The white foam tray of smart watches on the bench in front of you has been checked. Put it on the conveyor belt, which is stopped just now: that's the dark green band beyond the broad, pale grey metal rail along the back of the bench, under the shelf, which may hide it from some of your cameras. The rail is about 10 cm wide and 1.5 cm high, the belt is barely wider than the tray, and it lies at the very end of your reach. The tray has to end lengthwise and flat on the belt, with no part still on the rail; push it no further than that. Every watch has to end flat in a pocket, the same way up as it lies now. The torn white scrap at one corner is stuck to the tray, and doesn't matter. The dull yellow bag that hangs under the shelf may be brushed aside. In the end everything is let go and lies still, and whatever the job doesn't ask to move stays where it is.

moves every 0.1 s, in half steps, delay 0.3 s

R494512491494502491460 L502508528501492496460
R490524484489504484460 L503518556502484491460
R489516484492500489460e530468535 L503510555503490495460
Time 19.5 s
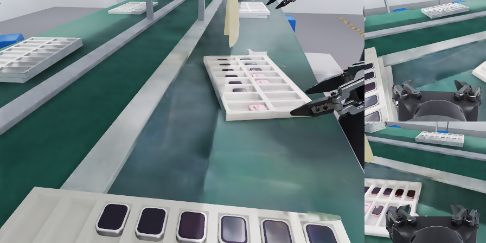C532 R596551565419557487482497598089e710534505 L547553347432557546557501582090e676531347

R490520484494498489475e537460539 L503510553501492496474e520496518
R498536478492498481486 L502522559498488492486e525496521
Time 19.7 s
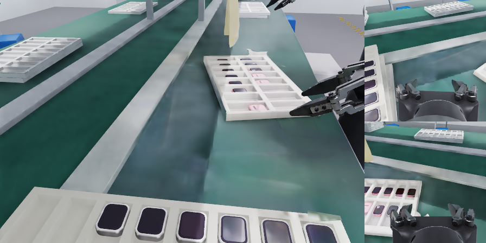C532 R596553565421560486484502599069e711534506 L547554349431558543553500585069e677531349

R494522481496498489495 L507516552501496494494
R492522481498498490500e519474525 L504514550501496494500
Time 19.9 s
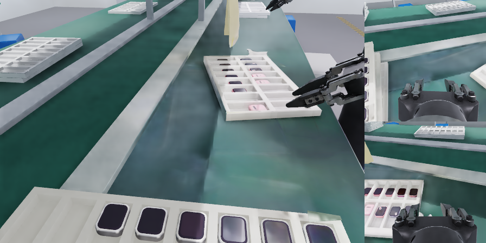C532 R594555563423561485485505599044e712531510 L547555354430559541549498587044e679532353

R493532477496500489500e532452538 L503526555498490492500
R495540466497496486500 L507532574498490492500
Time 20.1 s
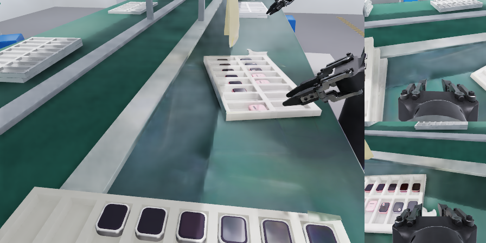C532 R594558561426565483485509598035e715529513 L548557360431561538546497589035e681532355

R497544464500494488500 L511536571498490488500e513350314
R498546462500494490500e515470523 L519554574494492483500e478374335
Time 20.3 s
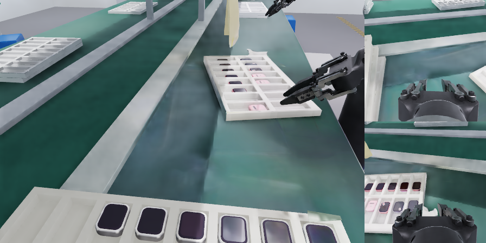C532 R592560560428567483486510598034e716526516 L547559364430562535543497590035e683531354

R495542464501496494500e509482512 L526562587496494480500e454422385
R496542462501494496500 L523556583497494484500e443470430
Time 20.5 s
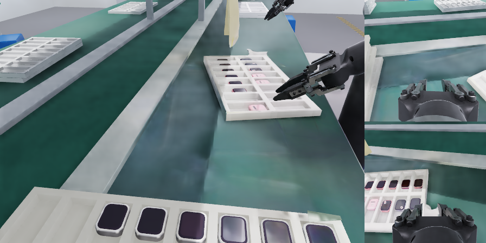C532 R592564557431570482486512598034e720521520 L546560369428562533539497592034e685523346

R494542460502494498500 L513546573496494491500
R492542461502496500500 L506542570496494493500
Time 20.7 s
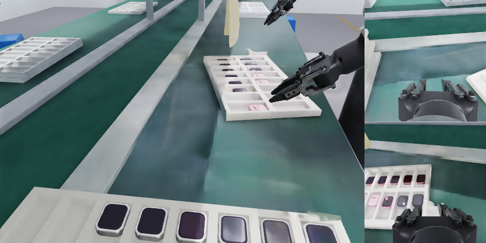C532 R591568554433572481485512598034e721518522 L547565375430566528535497594034e683513332

R490540459503498504500e508496490 L502540571498492492500e431530482
R490540459503500505500e511494485 L502540569497490495500e432540496
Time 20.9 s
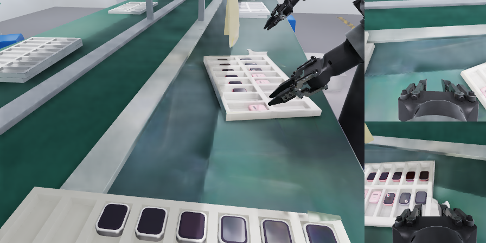C532 R591573551434573480483511598034e721518522 L548571382433570525532497595034e677511326

R495544458503498504500 L500542567497488495500
R498528472 L501528547499494496500
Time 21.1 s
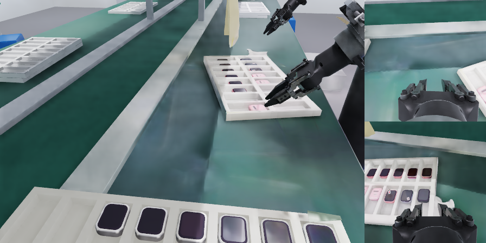C532 R589577547434573481483510598034e722518520 L548575389434572521528498596034e672514325

R495524475501502504500 L499526545499492496500e463538520
R490530473504504507500 L496536548497484495500e460556543
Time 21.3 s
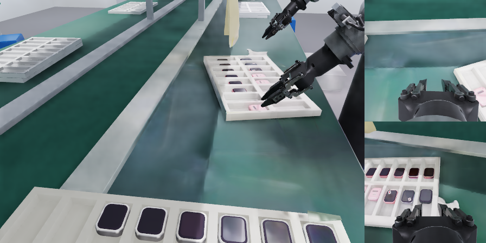C532 R588581544433572482482508598034e723517519 L548579395434573517524499597034e666518325

R494526471499504506500 L500528547501490496500
R493524475499506506500e507500476 L499526545502488498500
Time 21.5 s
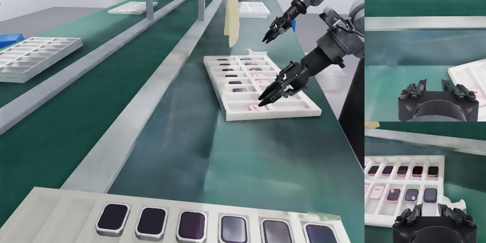C532 R588583541432571482482507598034e723518517 L548581399434574515521499598034e662524329

R489524478504506509500e507500476 L496530542498482498500e472546551
R496528470502504508500 L500530551499484496500e462540543
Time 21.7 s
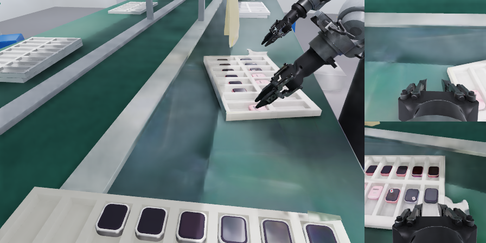C532 R587586539430569484483505598034e724519514 L548585404435575511516499599034e659529333

R500520482 L499516527500494498500
R500514488500504502500 L499512525502494500500
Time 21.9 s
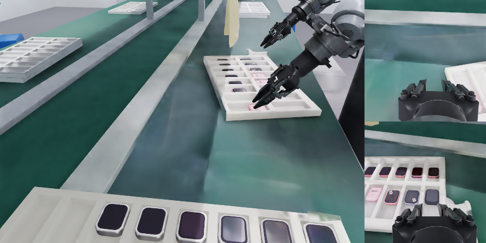C532 R585587537427567487485503599034e724519511 L547587407435575506509500600034e658533338

R496512491501506504500 L496514521500490500500e471516516
R495512485499506504500e505496493 L497516527500490498500e460516512
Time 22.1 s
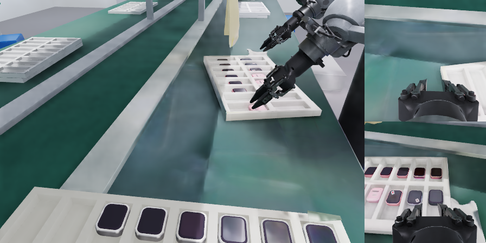C532 R585590534425565487486502599034e725520509 L547589411435576503505500600034e654537342

R496512489501504504500e504494501 L496512519498492500500
R500510488502502502500 L500510518500494500500
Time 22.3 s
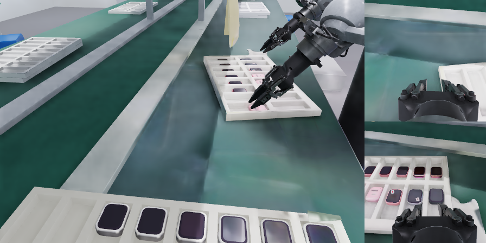C532 R585591534425565489487502599034e725520507 L547590413435576501502500600034e653538344

R500510492 L503510514500496498500e476506503
R498506492500502502500 L498508511500496500500e469502496
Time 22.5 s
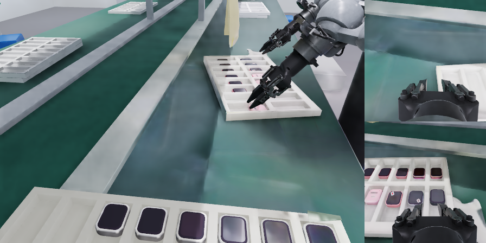C532 R584592533423563491490501599034e725520506 L546592415435576499498500600034e649540345

R497504495e504494507 L496506509500496500500
R499506494500502502500e504492511 L500508510
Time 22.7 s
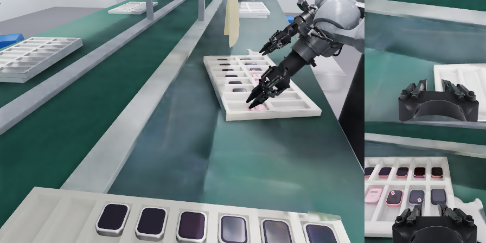C532 R584593532423563492490500600034e725520506 L546593417436576497496500600034e648541347

R501508494500502502500 L500506510500496500500
R501508496 L501506506
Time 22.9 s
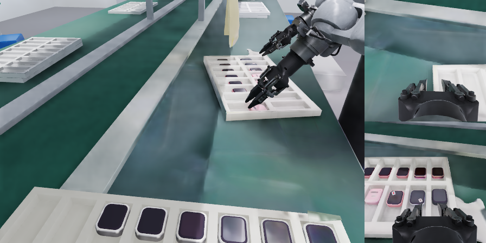C532 R583593532422562493491500600034e725519505 L546593418435576496494500600034e645542347

R502504498 L501504504e485500497
Re502496510 Le484498493
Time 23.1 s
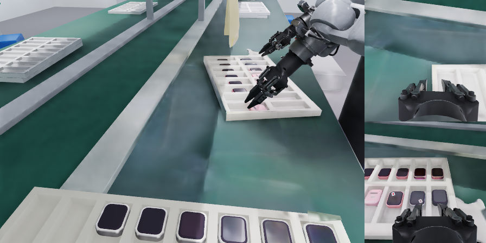C532 R583593531421562494492500600034e726519506 L546594419436576496493500600034e645542348

Re502496510
hold
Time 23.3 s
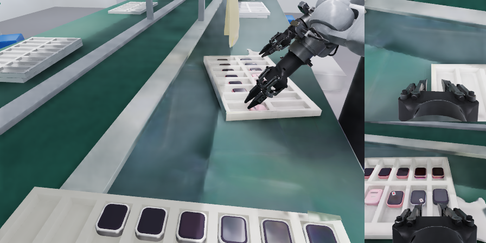C532 R583594531421562494492500600034e726519506 L546594419436576495492500600034e645543349

hold
hold
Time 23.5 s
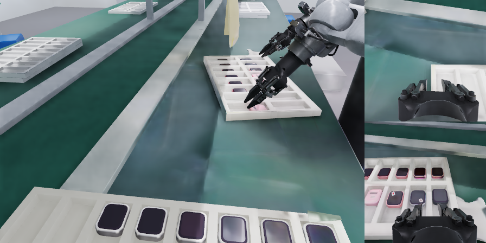C532 R583594531421561494492500600034e726519506 L546594419435576495492500600034e644542348

R496520499 L494522499
R492540500 L487544499500502498500
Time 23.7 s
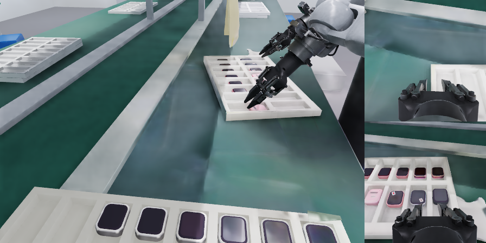C532 R583594531421562494492500600034e726519507 L546594419435576495492500600034e644543348

R488544500 L487546495
R484536501 L485536495
R486524501 L487524499
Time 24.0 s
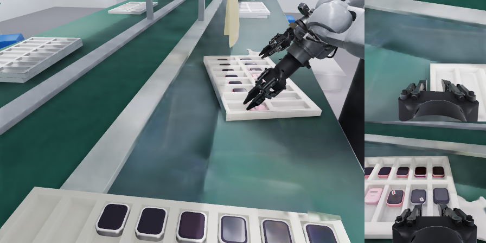C532 R583596531421561494492500600034e725519507 L545597420436576496492499600034e643543348

R488518500 L491518498
R492510502e495500515 L496510501
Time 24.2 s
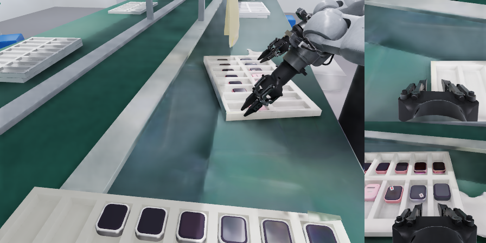C532 R582601530421562494492500600034e724521507 L544601419436577495493500600034e642543348

R496506501e499496516 L498506500e484498493
R500504500500500500466 L498502502500500502466e484496493
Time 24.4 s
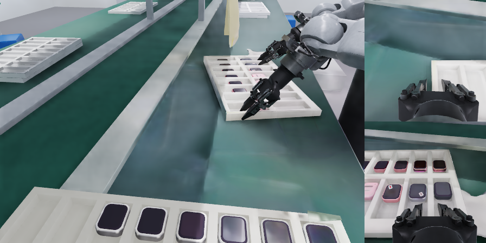C532 R581603530421562494492500600034e722523507 L542604419436577495493500600034e641543348

R502502502500502500466 L498502500498500500466
R500502502500502500477 L500502500498500500478
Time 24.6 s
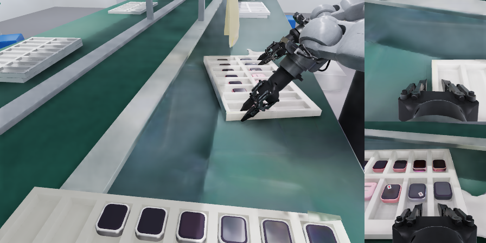C532 R580604530421561494492500600034e722523508 L542604419436577495493500600034e641543348

R502502500500500500487 L498500500500500500487
R502502500500500500487 L500500500500500500487
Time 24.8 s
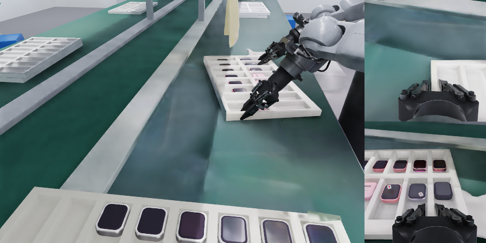C532 R580604531421561494492500600018e722523509 L542605419436577495493500600018e639542347

R500500500500500500487 L500500500500500500487
R500494500 L500494500
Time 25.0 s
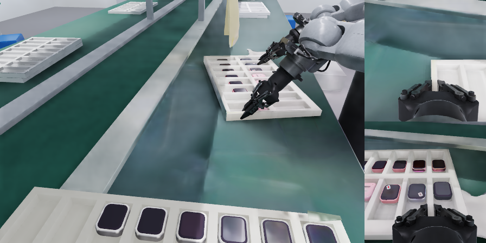C532 R580604531421561495493500600014e722523509 L542605419436577495492500600013e639542347

R502488500 L500486500
R502478500 L500476500
R498468500 L496466501
R496462501 L494460501501500504490
